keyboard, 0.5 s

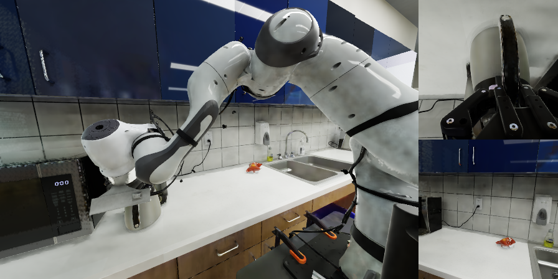R -303 278 442, -20 82 54, -93 1 -36, 20. Camera 437, -1 13 99, 100 4 0

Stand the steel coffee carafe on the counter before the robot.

> s1 x10
